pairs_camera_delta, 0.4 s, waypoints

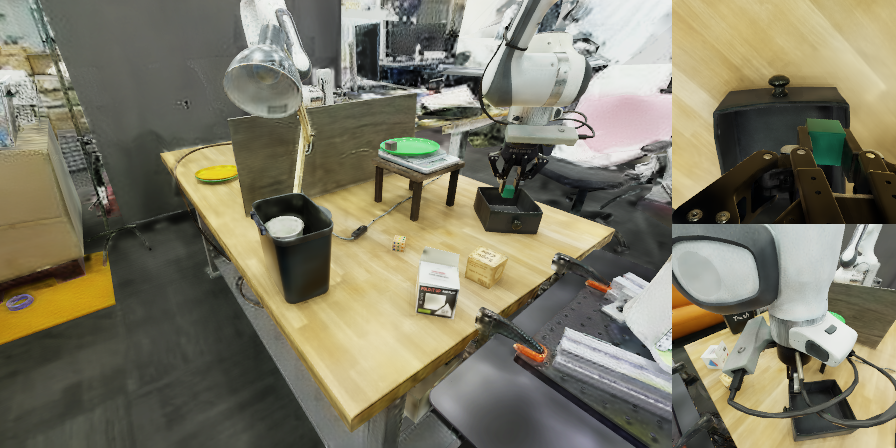R 446 -93 853, 1 86 51, -97 -11 22, 26. Camera 479, -2 -87 -50

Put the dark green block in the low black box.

position x=+27 y=-3 z=+18 rotation rx=-1.2 ry=-0.1 rz=-0.7 grip=-26
